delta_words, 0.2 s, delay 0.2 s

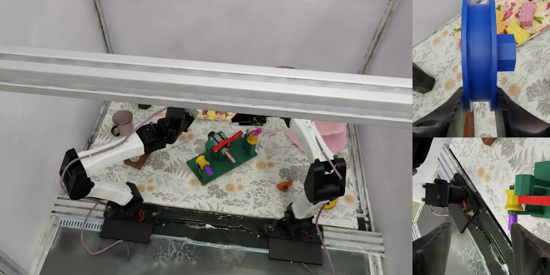R 110 958 838, -86 40 33, 51 75 42, 51. L -72 962 882, 36 21 91, 80 43 -42, 22. Camera 1262, 0 78 62, 100 0 0

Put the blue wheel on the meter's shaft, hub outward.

R left 33 up 44 away 19 tipaway 9 ccw 3 tipleft 13 open 1 L right 39 up 35 near 17 tipnear 1 cw 8 tipright 13 close 21
